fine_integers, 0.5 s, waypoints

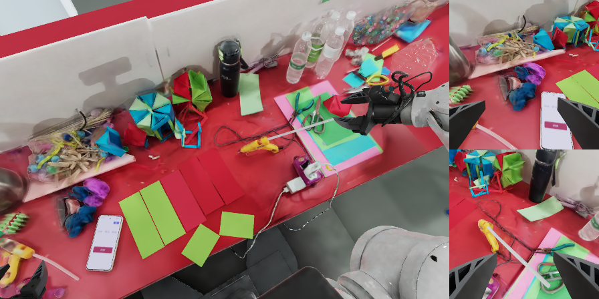R 328 -490 266, 68 34 -65, 53 -84 12, 58. L 359 402 222, 74 -33 -59, -41 -91 0, 90. Camera 114 7 892, 39 -21 -90, -48 -88 0
32796,-49011,26647,-26127,-8308,-12484,5846,35874,40157,22225,25845,-5472,13182,8980

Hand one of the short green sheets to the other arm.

29136,-38940,34282,-21852,-16069,-11980,5826,35874,40157,22225,25845,-5472,13182,8980
